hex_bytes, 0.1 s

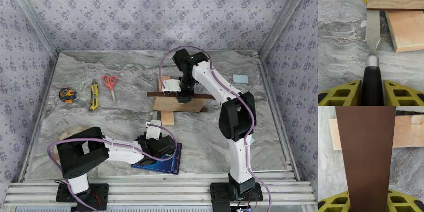R 98 845 520, -14 99 1, -3 -1 100, 22. L -26 933 386, 3 64 77, 100 3 -6, 21. Camera 971, 0 87 49, 100 0 0

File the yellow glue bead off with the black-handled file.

800800800800800800FFF8297F98287F47F47FDFFF
